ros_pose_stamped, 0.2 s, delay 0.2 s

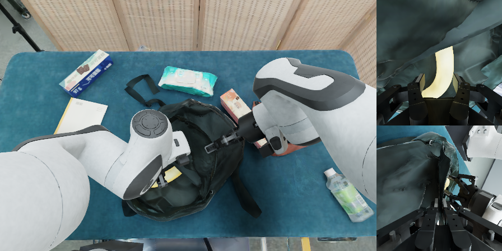R 371 -57 169, -29 72 -63, -47 46 75, 6. L 304 103 78, -10 7 -99, -89 -44 6, 50. Camera 165 -9 841, 37 4 -93, 9 -100 0
right_pose: {position: {x: 0.3712, y: -0.0570, z: 0.1688}, orientation: {x: 0.286, y: -0.855, z: -0.432, w: 0.026}}
right_gripper: {position: 0.0056}
left_pose: {position: {x: 0.3038, y: 0.1034, z: 0.0779}, orientation: {x: -0.848, y: 0.527, z: 0.061, w: 0.002}}
left_gripper: {position: 0.0498}

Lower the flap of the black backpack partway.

right_pose: {position: {x: 0.3712, y: -0.0571, z: 0.1688}, orientation: {x: 0.287, y: -0.855, z: -0.432, w: 0.026}}
right_gripper: {position: 0.0003}
left_pose: {position: {x: 0.2893, y: 0.1345, z: 0.1426}, orientation: {x: -0.907, y: 0.421, z: 0.001, w: 0.000}}
